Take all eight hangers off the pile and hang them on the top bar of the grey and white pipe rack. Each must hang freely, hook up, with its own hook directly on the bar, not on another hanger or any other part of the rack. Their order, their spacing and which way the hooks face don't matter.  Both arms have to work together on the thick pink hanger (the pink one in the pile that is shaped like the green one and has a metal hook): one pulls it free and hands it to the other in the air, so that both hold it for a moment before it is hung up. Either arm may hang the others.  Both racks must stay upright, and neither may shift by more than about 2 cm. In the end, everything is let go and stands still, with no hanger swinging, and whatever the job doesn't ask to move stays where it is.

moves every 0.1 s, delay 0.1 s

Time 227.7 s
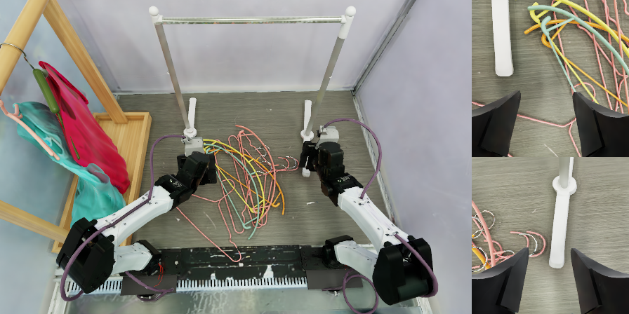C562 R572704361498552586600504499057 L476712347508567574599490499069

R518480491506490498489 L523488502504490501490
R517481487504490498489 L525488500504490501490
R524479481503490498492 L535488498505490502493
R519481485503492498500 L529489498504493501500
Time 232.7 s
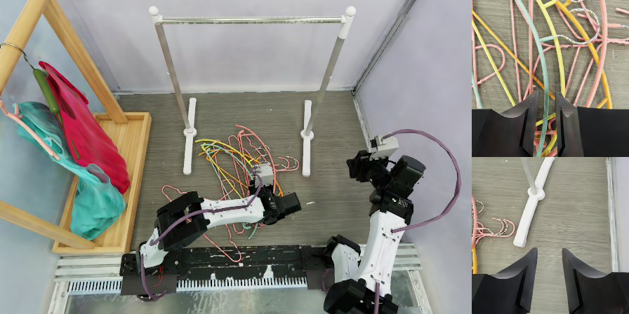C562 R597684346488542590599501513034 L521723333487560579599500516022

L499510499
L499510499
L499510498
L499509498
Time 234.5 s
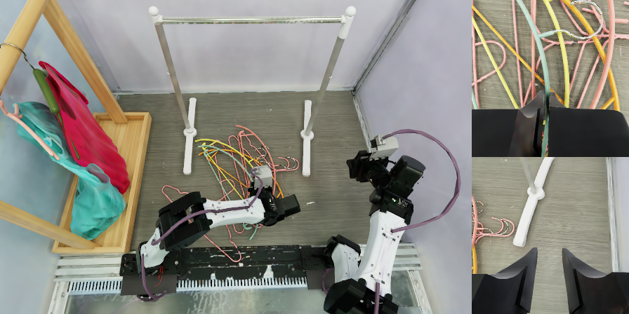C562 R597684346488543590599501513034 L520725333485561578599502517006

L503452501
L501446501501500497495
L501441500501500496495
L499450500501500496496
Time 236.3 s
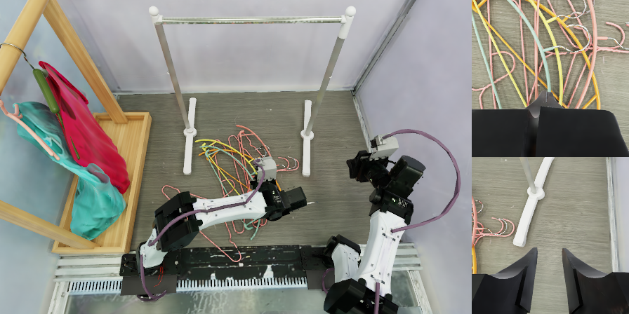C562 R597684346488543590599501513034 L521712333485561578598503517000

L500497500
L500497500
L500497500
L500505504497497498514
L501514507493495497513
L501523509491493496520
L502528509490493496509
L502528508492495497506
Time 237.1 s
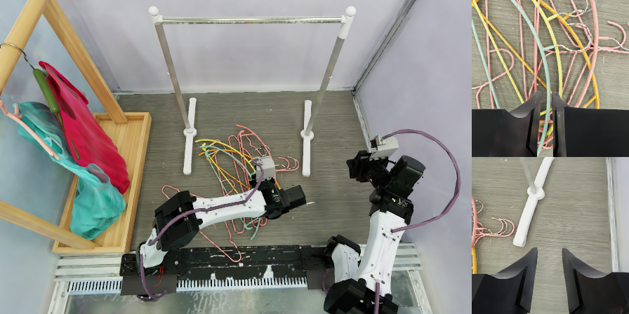C562 R597684346488543590599501513034 L520714334484564576598501520017

L505527505494497498500
L506525502496498498500
L504526501496499499500
L501528501496499501500
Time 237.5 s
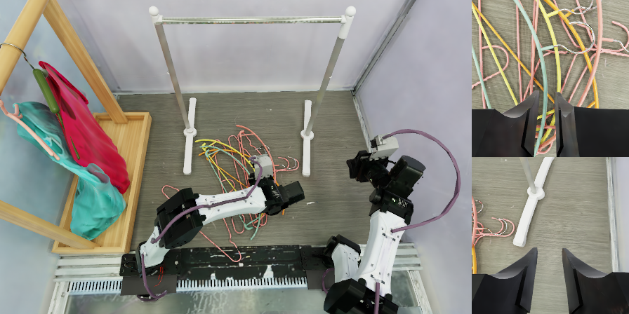C562 R597684346488543590599501513034 L521717335484566573597497523020

L500528500496499502500
L500527501496499502500
L499527501497499502500
L498526501497499502500
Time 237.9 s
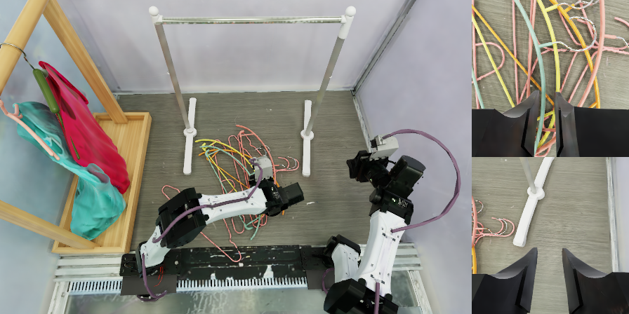C562 R597684346488543590599501513034 L522720335485567573597497523020

L498523501497499502500
L499520501497499502500
L499518501497499502500
L498517501496499502500
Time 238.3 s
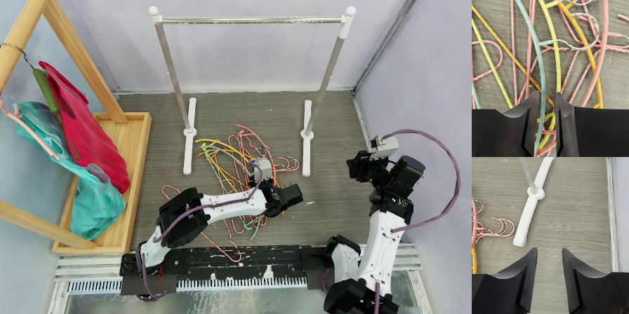C562 R597684346488543590599501513034 L522722335485567573597496524020

L498517501496499503500
L497518501496499503500
L498515501497499503500
L499508501
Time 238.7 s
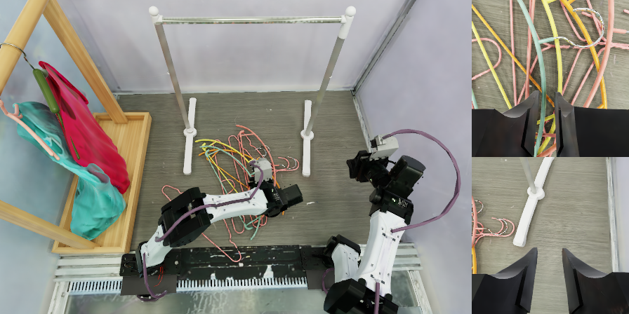C562 R597684346488543590599501513034 L521725335483568572597499524020

hold
L501497501
L501496501
L501496501
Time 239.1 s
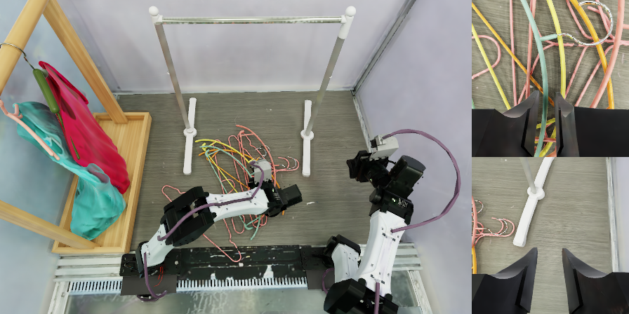C562 R597684346488543590599501513034 L521727335482569570597500524020

L501496501
L501496501
L501496501
L501496501
L500498500
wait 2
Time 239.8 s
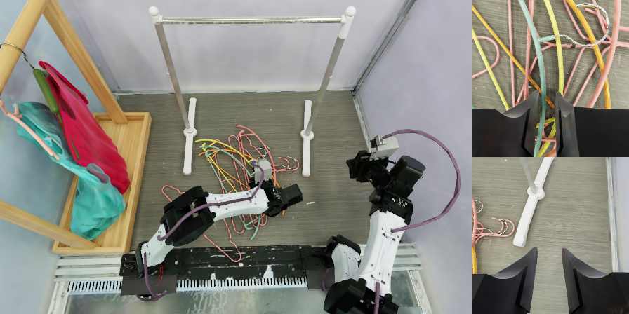C562 R597684346488543590599501513034 L521727335483569571597499525020

hold
L499499500500500500480
L500499500500500500480
L500499500500500499487
L500499500500501499495
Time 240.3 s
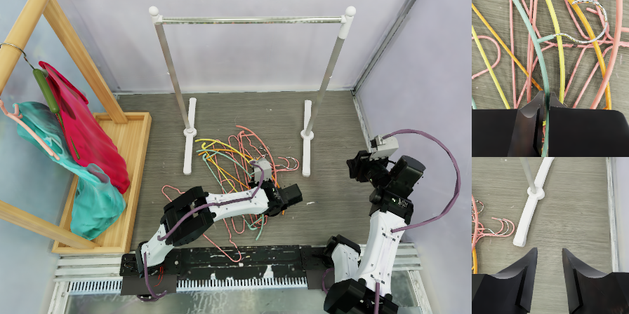C562 R597684346488543590599501513034 L521727335482569570597500525006

L500499500500501500495
L500499500500501500495
L500492500
L500484500
L500476500
L501467500
L501458500
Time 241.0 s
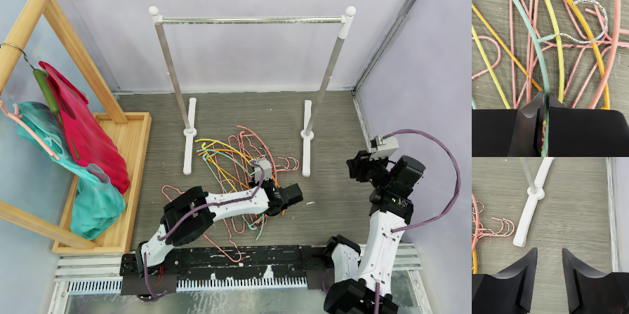C562 R597684346488543590599501513034 L522725335482569570597500525006

L499453500
L496452499
L494453498
L493466498
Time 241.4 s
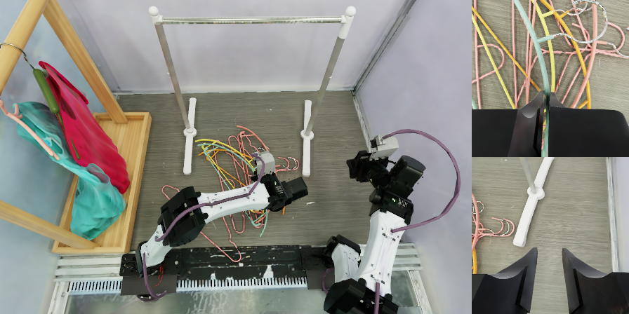C562 R597684346488543590599501513034 L523714336484569571597497525006

L493478497
L492489497
L494493498
L496492499
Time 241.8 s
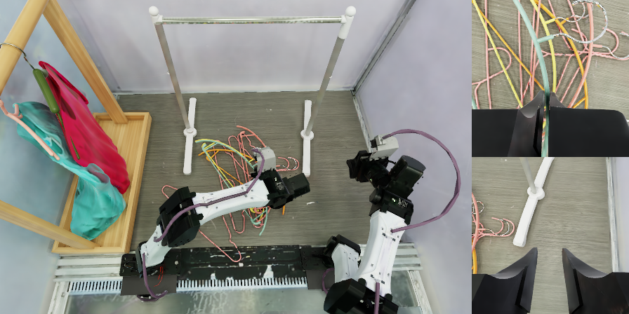C562 R597684346488543590599501513034 L522709336483569570597499525006

L498492499
L498492499
L500493500
L500494500
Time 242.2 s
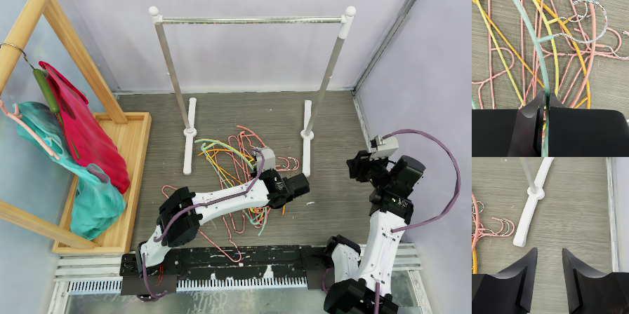C562 R597684346488543590599501513034 L522708336482569570597500525006

L501497500
hold
hold
hold
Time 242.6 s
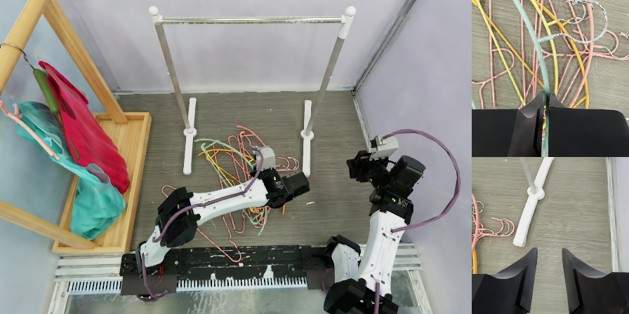C562 R597684346488543590599501513034 L522706336483569571597499524006

L503487503503502493495
L506472507505504486495
L508458511506506479495
L512450515507507475495
L517451518507508474495
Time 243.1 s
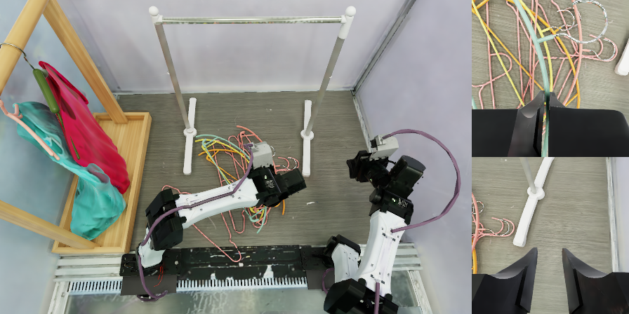C562 R597684346488543590599501513034 L522697337494567574597487521006

L520456519507509475495
L523461518507510476495
L525460518507510475495
L526455518507511474495
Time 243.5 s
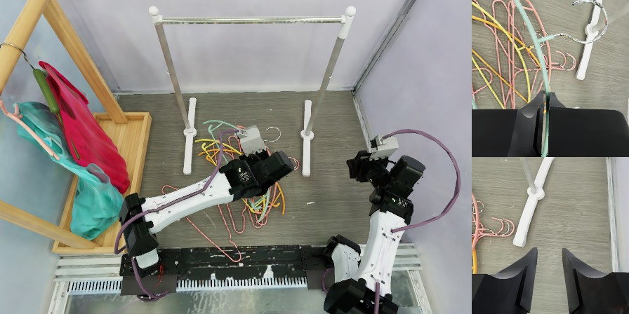C562 R597684346488543590599501513034 L523680342513560579592463513006

L527451519507511472495
L526448519508511472495
L527447518508511471495
L528446517509512471495
